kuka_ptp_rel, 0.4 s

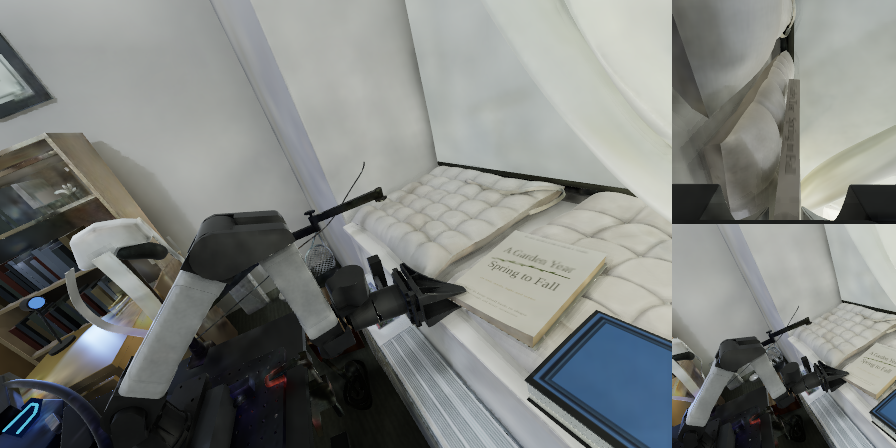R joints 12 146 56 86 13 -89, 534 30 71, 100 -2 -7, 7 0 100, 26. Camera 392 -276 446, -1 90 -43, 91 -17 -37

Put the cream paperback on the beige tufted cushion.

PTP_REL {A1 0.27, A2 0.18, A3 -0.03, A4 -0.43, A5 0.51, A6 0.22}
GRIP(61.0)
